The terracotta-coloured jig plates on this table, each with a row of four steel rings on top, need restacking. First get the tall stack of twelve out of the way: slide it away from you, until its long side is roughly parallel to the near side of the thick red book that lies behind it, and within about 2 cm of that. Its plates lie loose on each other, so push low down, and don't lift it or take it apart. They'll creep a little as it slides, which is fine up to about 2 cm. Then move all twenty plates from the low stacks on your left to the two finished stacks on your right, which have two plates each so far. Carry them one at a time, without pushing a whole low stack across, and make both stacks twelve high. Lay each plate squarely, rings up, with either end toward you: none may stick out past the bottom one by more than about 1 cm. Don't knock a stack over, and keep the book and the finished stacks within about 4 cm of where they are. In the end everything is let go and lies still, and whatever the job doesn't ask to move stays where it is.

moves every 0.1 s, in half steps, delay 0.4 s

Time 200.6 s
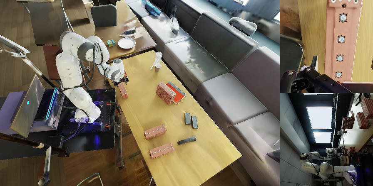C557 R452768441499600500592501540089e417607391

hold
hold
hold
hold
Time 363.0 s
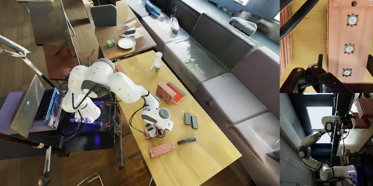C557 R536761325500600501464499593075e448620350

R438440587500494504500
R426452594500492504500
R422460594498490505500
R420466590498488505500
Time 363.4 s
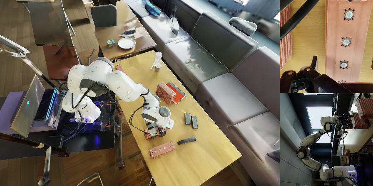C557 R537756329502600501462500593089e445618351

R422472587496486505500
R426476585495484503500
R429480583494482501500
R432482584496482500500
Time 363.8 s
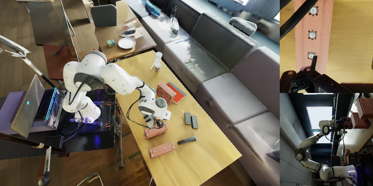C557 R530751343501600503456498590089e438612355

R432486584495480498500
R433486581495480498500
R435488580495478498500
R435488580495478498500
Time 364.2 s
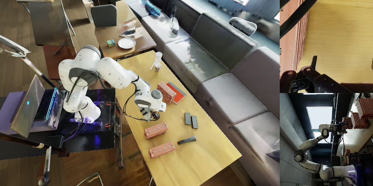C557 R523750357499600503446497584089e433608359

R436490579496476497500
R436490579496476497500
R437492576496474497500
R439492575495472498500
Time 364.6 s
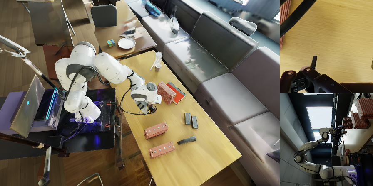C557 R515750371499600502436498577089e429606362

R439494575495470498500
R441494574496468497500
R441496574496468497500
R442498573496468497500
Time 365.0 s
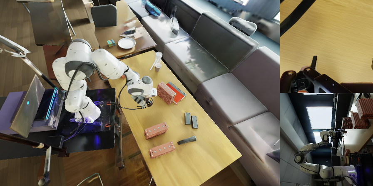C557 R508750384499600502427498568089e425604365

R442498573496468497500
R444498572496466497500
R446498571496466497500
R446500571496466497500
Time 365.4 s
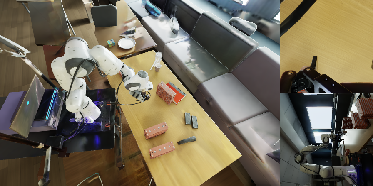C557 R501751398498600502417497556089e423604369

R448502570498466497500
R449504572498466497500
R449508572496466497500
R450510574496466497500
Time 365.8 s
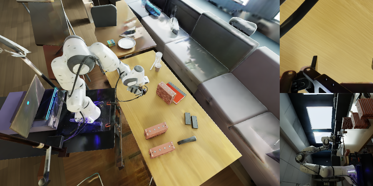C557 R494752410498600502410497543089e422604371

R452514575496466497500
R454516578498466497500
R457516579498466497500
R461516581496466497500
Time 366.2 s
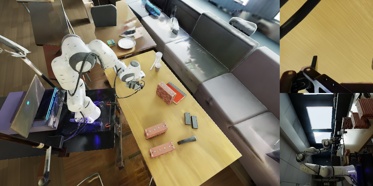C557 R486753424498600502403498525089e421604375

R462516583497468499500
R463518585497468499500
R463518585497470499500
R462520583497470499500
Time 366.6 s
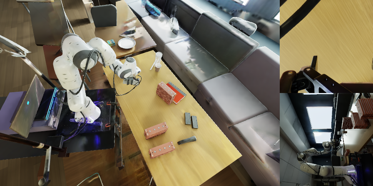C557 R479754435499600501401499510089e422605378

R462520583497470499500
R462520583496472497500
R463520585496472497500
R462520583495474498500
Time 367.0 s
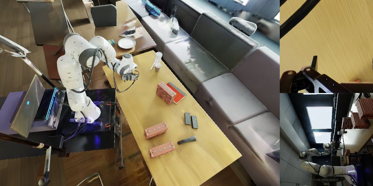C557 R471757449499600502400499492089e424607384

R462520583495476498500
R462522583495478498500
R462522580493478499500
R462522580493480499500
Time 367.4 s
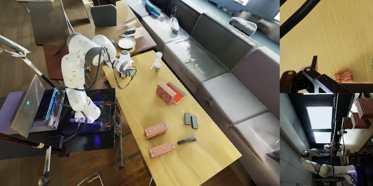C557 R465759463499600503403500476089e427611390

R462522580492480498500
R463524582492482498500
R463524582494482497500
R463526582494484497500
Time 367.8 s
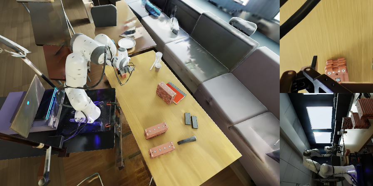C557 R458762476498600503407500464089e428615396

R463526582494486497500
R465526581492488498500
R468526575493492495500
R479522557493496495500
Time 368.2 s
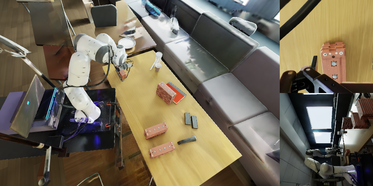C557 R451764489498600503412500453089e430620403

R485520547493498495500
R489518538493502495500
R493516533493502495500
R495514528493504495500
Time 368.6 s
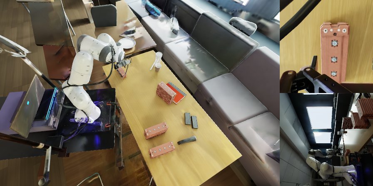C557 R444767501497600503415499447089e430626410

R497512523492504493500
R498512517492504493500
R499510514493502492500
R500510512493502492500
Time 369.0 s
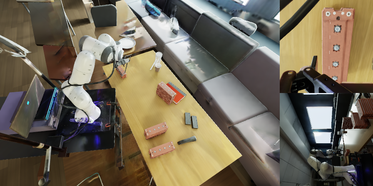C557 R442769507496600503415499447089e430630414

R500512509493502492500
R504510507492504493500
R505508502492504493500
R508506498493504492500
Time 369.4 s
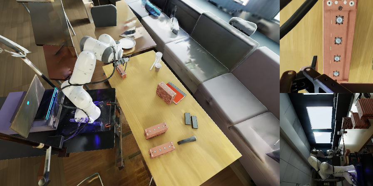C557 R440770510496600503415498447089e430632416

R509504495493504492500
R508504493493504492500
R508504493493502492500
R506502494494502494500
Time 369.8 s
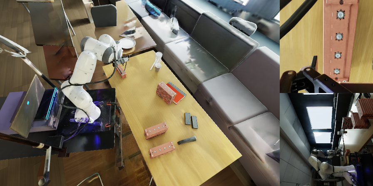C557 R439771512496600503415498447089e430634417

R503502498495502496500
hold
hold
hold
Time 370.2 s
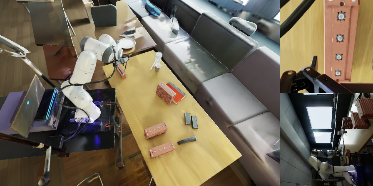C557 R440772511498600501415499447089e429634418

hold
hold
hold
hold
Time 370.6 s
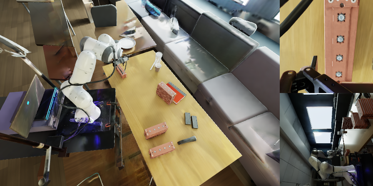C557 R440772511500600500414499448089e429634419

R501518497500498500500
R504536495
R505556497
R505570502503498501500
R502560508
R500546512
R499524514
R499508514
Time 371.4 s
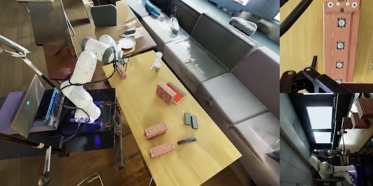C557 R441778509500600497415498447089e430637420

R501500513
R500498512
R499500510
R500500509
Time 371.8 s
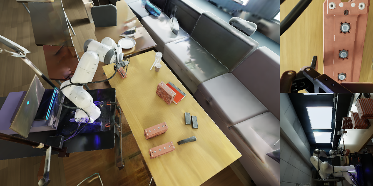C557 R441784509499600497415498447089e431641422

R498500505503498498460
R499502503502500499460
R497502499502500499460
R499502498500500500460
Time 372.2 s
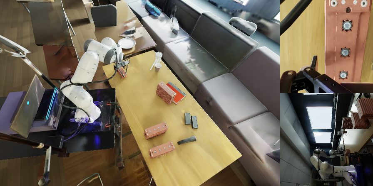C557 R441783510499600499415499447089e431641422

R498500497500500500460
R500500496500500500460
R500500496500500500460
R500500496500500500460
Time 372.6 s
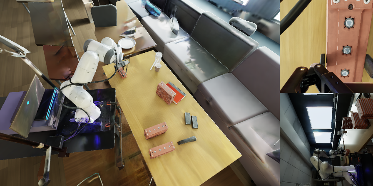C557 R441784511500600500415500447061e430641423

hold
hold
hold
hold
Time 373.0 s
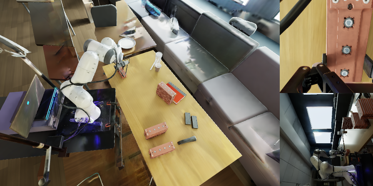C557 R441783511500600500415500447061e430640422

R500484496
R500468496
R510452474
R520436450
R531430428500502500490
R536432413501504502490
R534436405501504502490
R531442403499506503490
R528446402499508503490
R525448406502510503490
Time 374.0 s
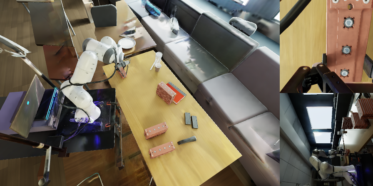C557 R446779504501600500414501449061e431635418

R526450408502512503490
R526450408502512503490
R526450408502514503490
R527452409502514503490
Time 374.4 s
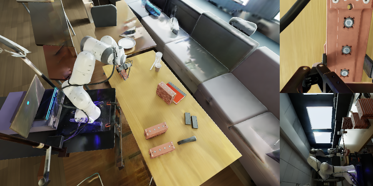C557 R453774490501600499411501454061e432627410

R527452409502516503490
R528454411502516503490
R531454412503516501490
R531456412503516501490
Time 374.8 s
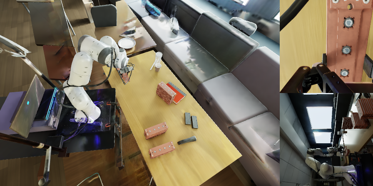C557 R458771477501600499407500462061e433621402

R531456412503518501490
R533458411503518501490
R536458412503520501490
R537460411502520499490
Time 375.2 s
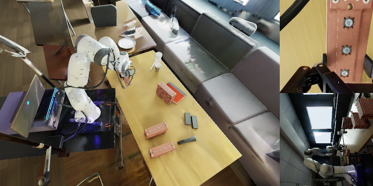C557 R463769465500600499404500471061e432616395

R538460412502520499490
R538462412502520499490
R536462413502520499490
R538464412502522499490
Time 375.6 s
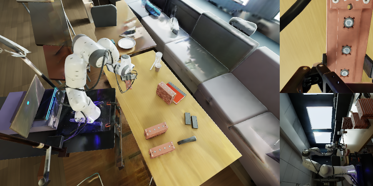C557 R470766450499600499401499485061e430612387

R539464414502522499490
R539464414503522501490
R539464414503522501490
R539466414502522499490
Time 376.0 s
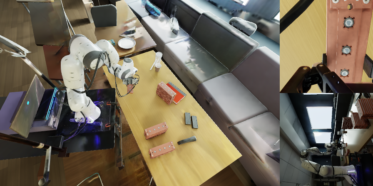C557 R476763436500600499400500498061e428609382

R539466414502522499490
R537466415502522499490
R538466417502524499490
R538468417502524499490
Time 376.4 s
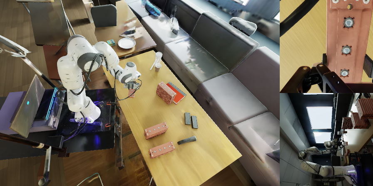C557 R482761422499600499401499512061e426606376

R537468415503524501490
R537468415503522501490
R537468415503522501490
R537470415503522501490
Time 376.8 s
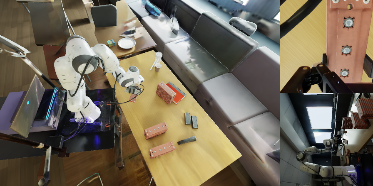C557 R488759409500600499404500526061e425605372

R537470415501524502490
R536470416501524502490
R538470417502524503490
R542468419502524503490
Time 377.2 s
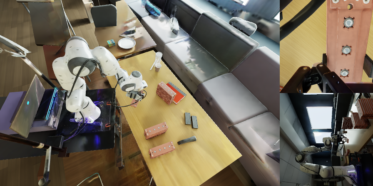C557 R495758395501600500408501540061e425604368

R543468421502524503490
R546470422503522505490
R546472422503522505490
R546474422503522505490
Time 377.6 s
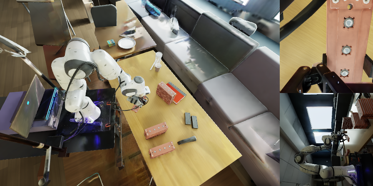C557 R499757383502600499414502551061e425604365

R548478421505522504490
R548482421505522504490
R550484422505522504490
R550486422506522506490
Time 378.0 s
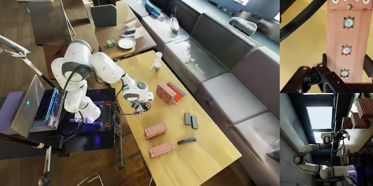C557 R506754367502600498423503564061e425604362

R551488423506522506490
R553488422506520506490
R554488424506520506490
R554490424505520504490
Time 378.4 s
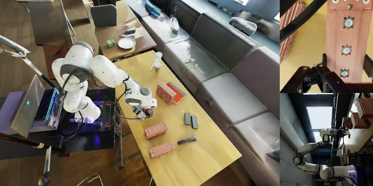C557 R511752354502600498433503574061e427605358

R556490423505520504490
R554490424506520506490
R556492423507520505490
R556492423507520505490
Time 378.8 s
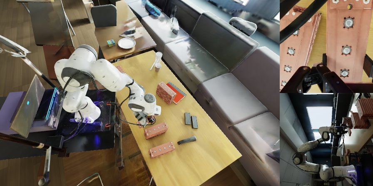C557 R517751342502600498441503581061e430607356

R556492423506518503490
R557494425506516503490
R557494425506516503490
R559496426509516504490
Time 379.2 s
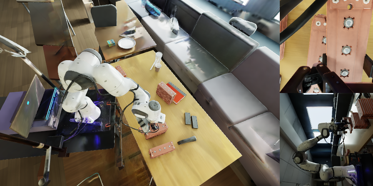C557 R523750326502600497452503588061e435610352

R558498424509514504490
R560498423509514504490
R560500423508512502490
R560502428508510502490
